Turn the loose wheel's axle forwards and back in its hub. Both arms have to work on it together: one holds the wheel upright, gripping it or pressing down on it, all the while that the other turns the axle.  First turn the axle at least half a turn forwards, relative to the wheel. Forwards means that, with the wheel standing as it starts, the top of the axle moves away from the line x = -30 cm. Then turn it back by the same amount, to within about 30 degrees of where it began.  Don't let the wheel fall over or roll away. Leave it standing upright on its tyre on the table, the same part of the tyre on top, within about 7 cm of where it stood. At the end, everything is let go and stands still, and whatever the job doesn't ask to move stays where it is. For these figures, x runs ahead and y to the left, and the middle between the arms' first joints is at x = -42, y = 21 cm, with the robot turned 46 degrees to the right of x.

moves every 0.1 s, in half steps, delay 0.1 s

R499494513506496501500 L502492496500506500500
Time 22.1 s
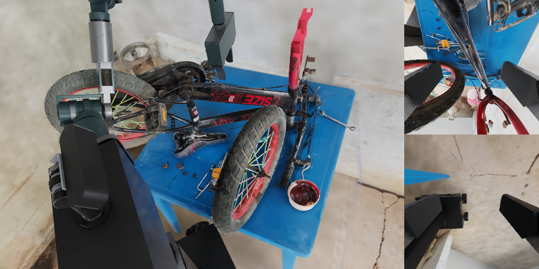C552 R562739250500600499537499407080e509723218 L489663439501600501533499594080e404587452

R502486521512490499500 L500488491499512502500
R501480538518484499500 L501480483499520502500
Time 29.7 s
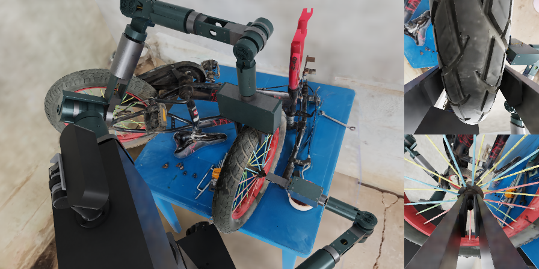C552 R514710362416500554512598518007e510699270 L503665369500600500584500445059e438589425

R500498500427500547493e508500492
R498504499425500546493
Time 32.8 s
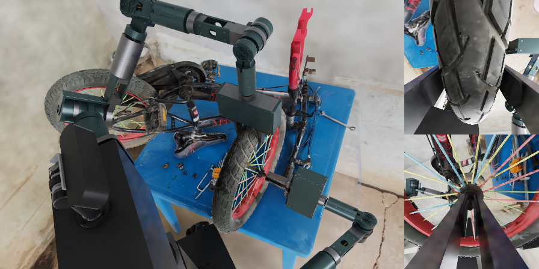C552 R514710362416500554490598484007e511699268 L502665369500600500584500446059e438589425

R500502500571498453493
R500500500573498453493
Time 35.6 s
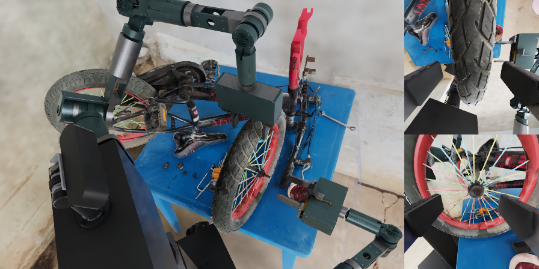C552 R526708351415500553551524582077e520695262 L503656369500600500584500447080e437587423

R508498491 L503456499
L502468501
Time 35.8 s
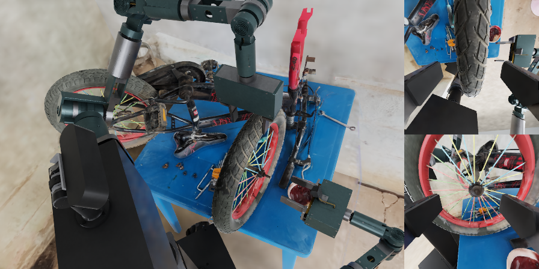C552 R527708349415500553552524582079e521695261 L503650369500600500585500447080e436586422

L500484500
Re506494496
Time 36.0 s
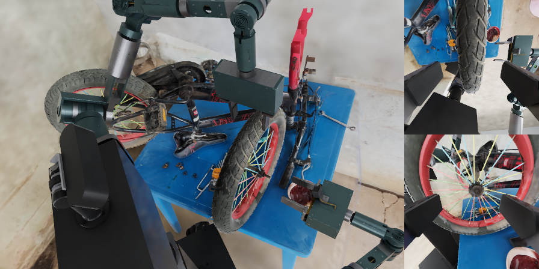C552 R528707349415500553552524582079e521696261 L503648369500600500585500447080e436585421

Re508494497
hold
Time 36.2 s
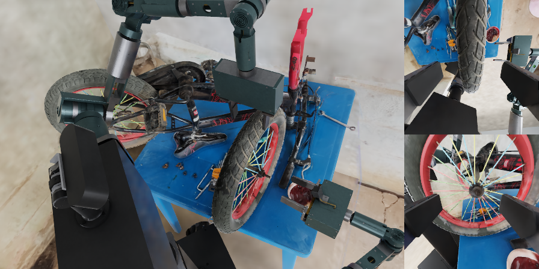C552 R527707349415500553552524582079e521696260 L503647369500600500585500447080e436585421

hold
hold
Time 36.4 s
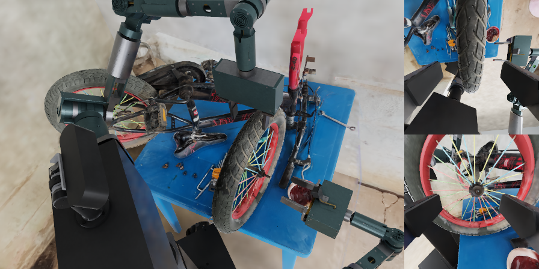C552 R527707349415500553552524582079e521696260 L503647369500600500585500447080e436585421

hold
hold
hold
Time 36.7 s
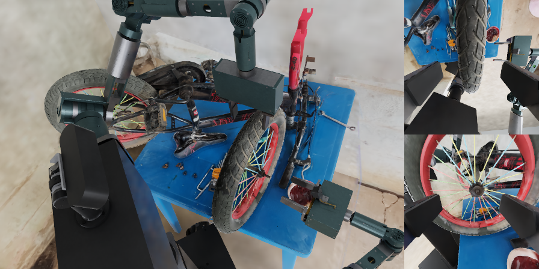C552 R527707349415500553552524582079e521696260 L503647369500600500585500447080e436585421

hold
hold
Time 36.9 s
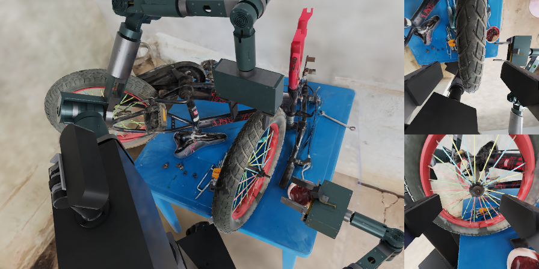C552 R527707349415500553552524582079e521696260 L503647369500600500585500447080e436585421

hold
hold
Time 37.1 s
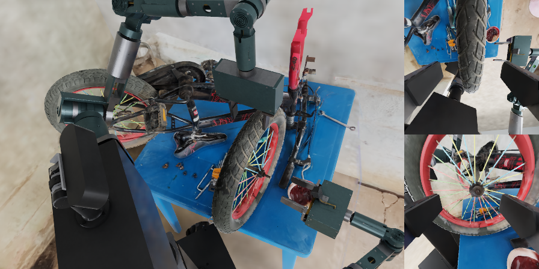C552 R527707349415500553552524582079e521696260 L503647369500600500585500447080e436585421

hold
hold
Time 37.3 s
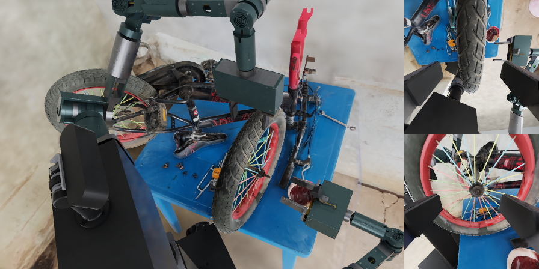C552 R527707349415500553552524582079e521696260 L503647369500600500585500447080e436585421

hold
hold
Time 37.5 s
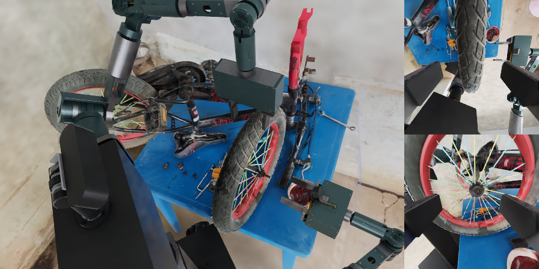C552 R527707349415500553552524582079e521696260 L503647369500600500585500447080e436585421

done
